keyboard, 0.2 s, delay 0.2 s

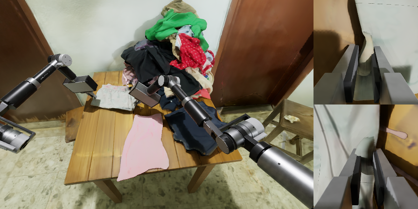R -124 647 615, -52 80 30, 80 58 -16, 9. L -383 638 655, 28 95 17, 95 -25 -16, 9. Base. Head 0 47. Camera 672, 0 73 68, 100 0 0

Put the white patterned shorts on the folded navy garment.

R> a7 r34 j4 x9 L> d8 r32 s5 k1 x9
